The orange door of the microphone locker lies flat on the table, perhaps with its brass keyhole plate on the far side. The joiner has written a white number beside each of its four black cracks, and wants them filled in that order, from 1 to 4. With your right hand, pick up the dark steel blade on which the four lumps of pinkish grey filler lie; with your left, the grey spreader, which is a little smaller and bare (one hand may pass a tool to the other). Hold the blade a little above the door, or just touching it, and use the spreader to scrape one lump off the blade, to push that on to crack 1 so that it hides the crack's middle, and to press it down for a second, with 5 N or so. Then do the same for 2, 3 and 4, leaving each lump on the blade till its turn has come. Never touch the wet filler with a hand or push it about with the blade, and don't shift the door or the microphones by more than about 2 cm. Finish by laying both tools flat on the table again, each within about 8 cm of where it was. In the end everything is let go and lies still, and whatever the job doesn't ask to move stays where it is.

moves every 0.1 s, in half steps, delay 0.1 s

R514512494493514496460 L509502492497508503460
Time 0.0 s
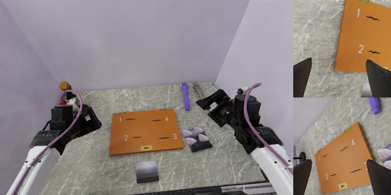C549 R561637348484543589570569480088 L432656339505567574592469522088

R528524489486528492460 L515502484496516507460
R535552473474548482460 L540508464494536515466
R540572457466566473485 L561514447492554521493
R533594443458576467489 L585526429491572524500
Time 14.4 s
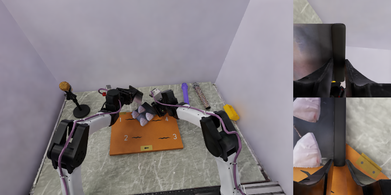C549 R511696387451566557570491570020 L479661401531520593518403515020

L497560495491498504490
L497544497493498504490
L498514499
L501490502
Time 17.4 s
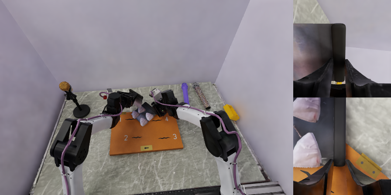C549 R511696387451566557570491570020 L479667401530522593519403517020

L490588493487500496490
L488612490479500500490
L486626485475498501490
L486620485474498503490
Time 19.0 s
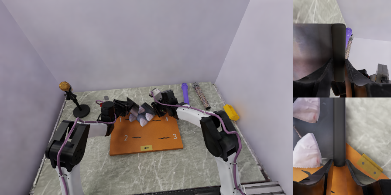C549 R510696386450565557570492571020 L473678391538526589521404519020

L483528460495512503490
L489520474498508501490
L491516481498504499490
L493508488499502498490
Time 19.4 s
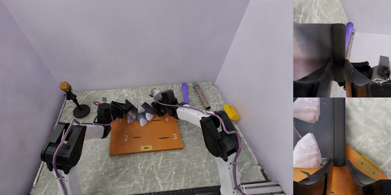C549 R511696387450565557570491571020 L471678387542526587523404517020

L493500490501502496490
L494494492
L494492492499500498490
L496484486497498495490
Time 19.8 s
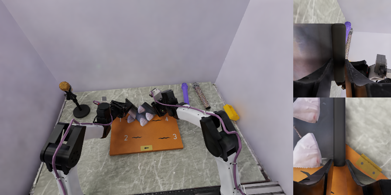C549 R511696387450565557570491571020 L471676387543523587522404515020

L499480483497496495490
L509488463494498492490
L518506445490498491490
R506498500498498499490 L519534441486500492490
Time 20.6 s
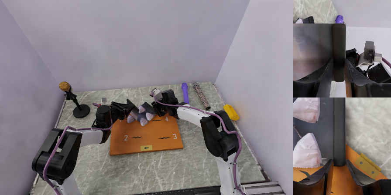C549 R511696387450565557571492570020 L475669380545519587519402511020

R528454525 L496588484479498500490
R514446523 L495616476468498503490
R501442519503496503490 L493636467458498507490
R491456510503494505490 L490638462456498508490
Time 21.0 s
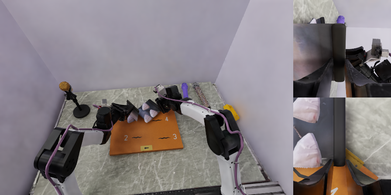C549 R517691391454567558572491569020 L474672380544519588519403512020

R491470504501494504490 L491638460456498508490
R491476502501494504490 L492618464461498505490
R491474504503494505490 L492602469467498505490
R490472505505494506490 L492596471469498506490
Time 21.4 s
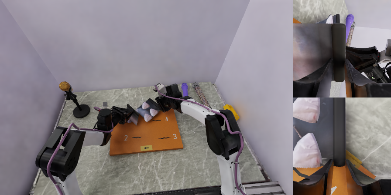C549 R518691391454568557572491569020 L474678378544526586521404518020

R488472507505494506490 L492596471469498506490
R490472507505494506490 L494596471469498506490
R492474506505496504490 L492596471469498506490
R497484503 L494594471470498504490
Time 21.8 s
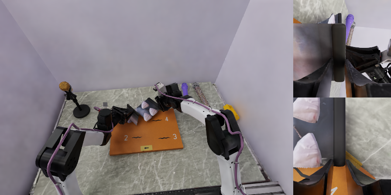C549 R516688392452566557571492570020 L474678378544526586521404518020

R500494500 L494594471469498506490
R502496499 L494594471469498506490
R502496501 L494594471469498506490
R502496499 L494594471467498505490
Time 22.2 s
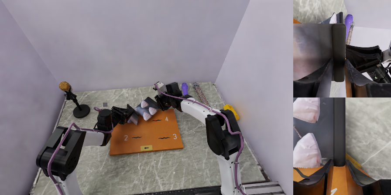C549 R516688392451566557570492571020 L474678378544525586520404517020

R502496499 L493594473467498507490
R501496498 L493594473467498507490
L493594473467498507490
L493592473467498507490
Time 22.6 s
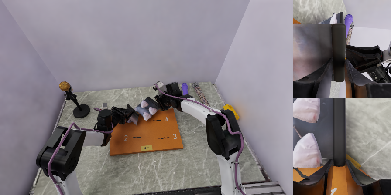C549 R516687392451566557570492571020 L474678378544524587520403517020

L493594473467498507490
L493592473467498507490
R501506498 L493592473469498508490
R501506498 L493592473469498508490
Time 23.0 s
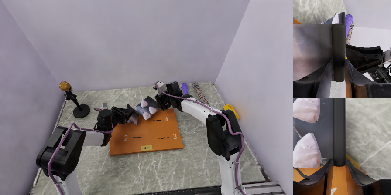C549 R516686392451565558570491570020 L474678378544524587520403517020

R501506498 L493592473469498508490
R502506499 L493590473469498508490
R501506498 L493588473469498508490
R501506498 L493588473469498508490
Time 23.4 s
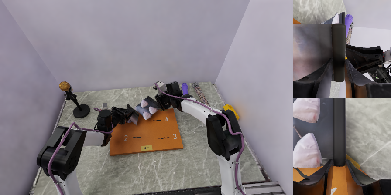C549 R516686392451565557570491570020 L474678378544524587519403517020

R501506498 L493588473469498508490
R502506499 L493588473469498508490
R501506498 L493588473469498508490
R501506498 L493588473469498508490
R501506498 L493588473469498508490
R500504500 L493588473469498508490
L493588473469498508490
L493588473469498508490
L493588473469498508490
L497554482482500503490
L502522494494500498490
R501498498 L506486502506502493490
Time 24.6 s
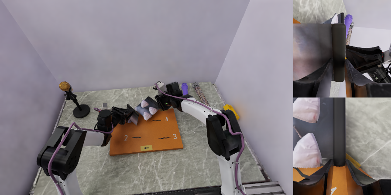C549 R516687392451566557571491570020 L474678378544524587519403517020

R502494494500502500490 L510452507517502490490
R505490476 L512436508520504489490
R507484460499504502490 L514422508522504490490
R504480466 L513416506519504491490
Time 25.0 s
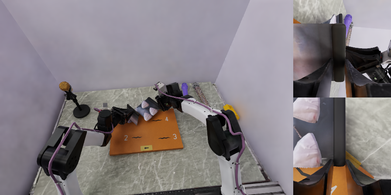C549 R517688390452567557571491570020 L474678378544524587519403517020

R498470487505504506490 L510412507517504492490
R499472475508510507490 L509390505515504492490
R506486445506516508490 L509368505515504492490
R513494406502520507490 L515336504517504492490
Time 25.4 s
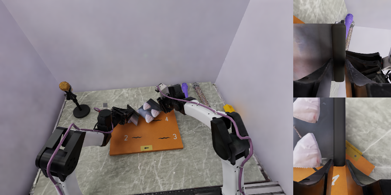C549 R519686386453567558572491569020 L474678378544526586519404519020

R510486395504520509490 L522316504517506492490
R505478397507522510490 L547310489519512493490
R506478400509522511490 L569316472516518494490
R506484408509522511490 L599348452518526495490
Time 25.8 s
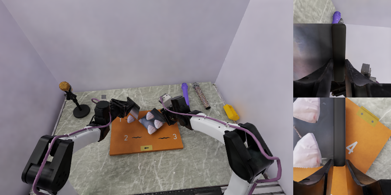C549 R524688365458569560577491563020 L478659377546523586519403516020

R507492412509520511490 L619374441518530495490
R500506435507516510490 L609420446518528495490
R496516455507512510490 L590450457521522494490
R492530483506510508490 L549472481521512494490
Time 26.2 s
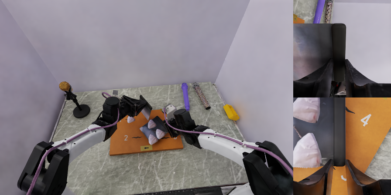C549 R526687349460566564580491559020 L496650368559522577521403512020

R490540499506508508490 L526494497521506494490
R490538505503506505490 L515514513516500494490
R491536508501506504490 L519520520514498496490
R490532507 L531506530516498496490
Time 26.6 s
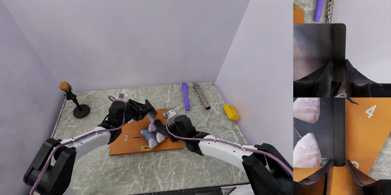C549 R526691347460564565581491558020 L501657366562523575522403512020

R493530504 L542492535516498494490
R493524502 L542486533519500493490
R493522502 L538476534521500492490
R493522502 L526462531522500490490
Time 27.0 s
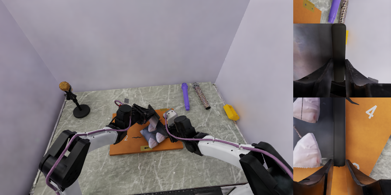C549 R526692347460564566581491558020 L505670368560530574526405518020

R493522502 L521452529522500490490
R493520502 L517438526524500488490
R494512500 L516430523524500488490
R498504501 L517424522524502488490
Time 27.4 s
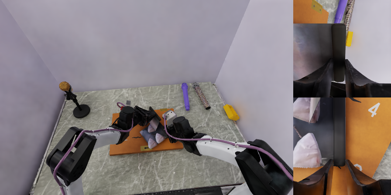C549 R525695347461565565582492557020 L506675369559532574527406520020

L517422522524502488490
L515422521524502488490
L515424519524502488490
L514432517522502490490
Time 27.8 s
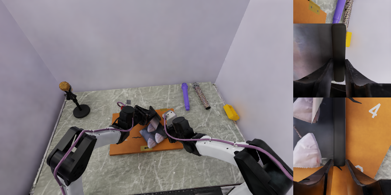C549 R525695347461564566583493556020 L507673370560530574526405517020

L509448511517502490490
L505468504510502495490
L502484501505502497490
L501492498
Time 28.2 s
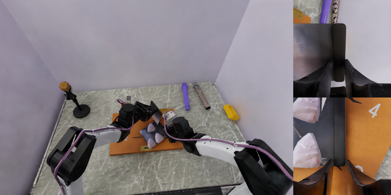C549 R525695347461564566583493556020 L508666372561521576522403510020

L499496498
L499496498
L499496498
L499496498
L498496499
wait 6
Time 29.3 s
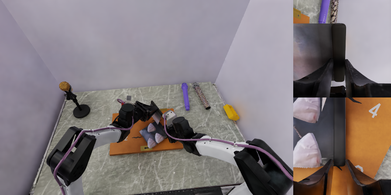C549 R525695347461564566583493556020 L508665372562521576522403509020

hold
hold
L500504500
L500504500
L500504500
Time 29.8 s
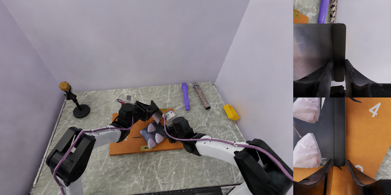C549 R525695347461564566583493556020 L508665372562520576521403509020

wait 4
L499508502
L499516502
R500500500 L499530504496500499490
R500502500 L499546504494500500490
L499556504
L501568504494500500490
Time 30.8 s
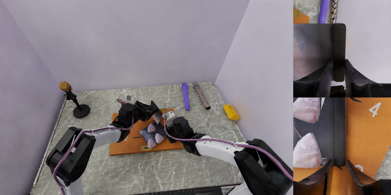C549 R525695347461565566583493556020 L508666372562521576522403509020

L499576502494498500490
L498578499493498502490
L493578494491498504490
L491584489486500506490
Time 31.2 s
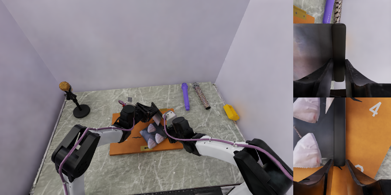C549 R525696347461565566583493556020 L509670373562522576522403510020

L489584486485500508490
L489582486485500508490
L486576483485498508490
L484572483486500506490
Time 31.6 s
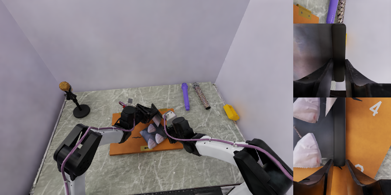C549 R525696347461565565583493556020 L509673373562523575523403511020

L478570477488500507490
L470564473488500507490
L460558467490498505490
L449544466494498505490
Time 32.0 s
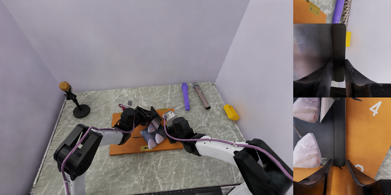C549 R525696347461565565583493556020 L508677371562526574524404514020

L441544460493498504490
L435542458492498506490
L436540456492498506490
L436540454494498507490
